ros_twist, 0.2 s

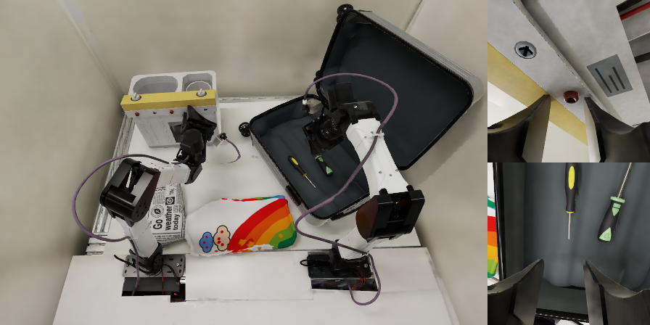R 326 -240 228, 36 27 -89, 59 -81 -1, 42. L 482 199 236, 100 7 -1, -4 48 -88, 33. Camera -174 -17 949, 53 2 -85, 1 -100 -2

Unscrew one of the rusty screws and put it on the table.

right_twist: {linear: {x: 0.000, y: 0.000, z: 0.000}, angular: {x: 0.00, y: 0.00, z: 0.00}}
right_gripper: {position: 0.042}
left_twist: {linear: {x: -0.001, y: -0.001, z: 0.003}, angular: {x: -0.04, y: -0.01, z: -0.02}}
left_gripper: {position: 0.000}
